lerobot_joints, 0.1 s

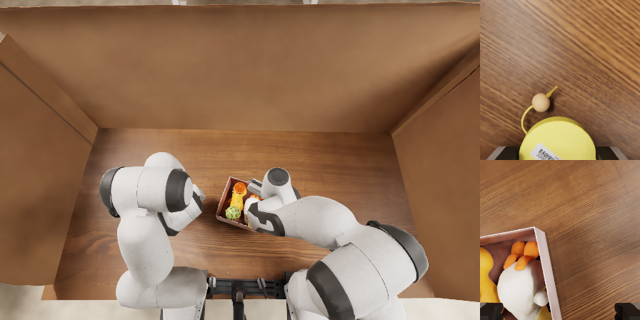R joints -2 -5 28 -163 7 159 95, 329 -93 166, 1 0 -100, -48 -88 -1, 77. L joints 2 28 -6 -156 -46 179 53, 319 277 16, -9 -5 -99, 57 -82 -1, 49. Camera 25 13 1223, 42 2 -91, 2 -100 -1
{"right_j1.pos": -1.6, "right_j2.pos": -5.1, "right_j3.pos": 28.2, "right_j4.pos": -163.1, "right_j5.pos": 6.7, "right_j6.pos": 158.9, "right_j7.pos": 94.5, "right_grip.pos": 99, "left_j1.pos": 2.2, "left_j2.pos": 27.7, "left_j3.pos": -6.0, "left_j4.pos": -156.5, "left_j5.pos": -45.6, "left_j6.pos": 179.1, "left_j7.pos": 53.1, "left_grip.pos": 62}

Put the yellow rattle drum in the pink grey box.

{"right_j1.pos": -3.2, "right_j2.pos": -6.5, "right_j3.pos": 25.1, "right_j4.pos": -164.2, "right_j5.pos": 7.8, "right_j6.pos": 158.3, "right_j7.pos": 88.7, "right_grip.pos": 100, "left_j1.pos": 0.0, "left_j2.pos": 26.1, "left_j3.pos": -3.9, "left_j4.pos": -157.1, "left_j5.pos": -44.9, "left_j6.pos": 177.6, "left_j7.pos": 51.8, "left_grip.pos": 7}
